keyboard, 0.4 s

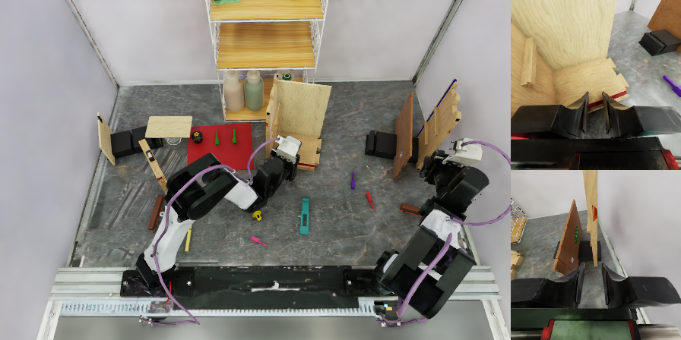R 481 810 493, 21 20 96, 98 2 -22, 35. L 99 919 575, 52 19 83, 85 -2 -52, 26. Camera 955, -2 87 50, 100 3 0

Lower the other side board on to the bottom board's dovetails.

R> a1 r1
